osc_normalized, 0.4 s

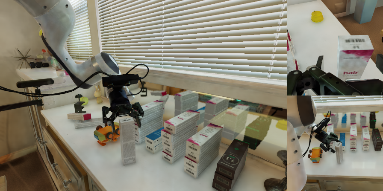R 492 -65 128, -32 -82 -49, -93 36 0, 88. Camera 215 -469 388, 63 72 -28, 75 -66 -2

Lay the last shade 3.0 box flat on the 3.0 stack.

[-0.002, -0.002, -0.002, 0.000, 0.000, 0.000, -1.00]
